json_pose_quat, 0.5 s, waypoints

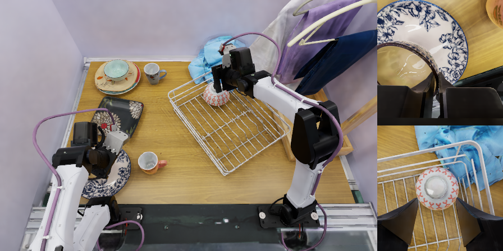R 494 -101 138, 72 29 -63, 38 -93 1, 62. L 148 319 91, 33 -10 -94, -48 -87 -8, 7. Camera -111 42 853, 49 -1 -87, -1 -100 0
{"right": {"position": [0.494, -0.101, 0.138], "rotation": [0.080, -0.886, -0.175, -0.422], "gripper": 0.062}, "left": {"position": [0.148, 0.319, 0.091], "rotation": [0.004, 0.952, -0.254, 0.174], "gripper": 0.007}}

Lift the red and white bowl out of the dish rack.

{"right": {"position": [0.517, -0.088, 0.115], "rotation": [0.081, -0.886, -0.177, -0.420], "gripper": 0.061}, "left": {"position": [0.147, 0.315, 0.065], "rotation": [0.003, 0.951, -0.254, 0.176], "gripper": 0.000}}
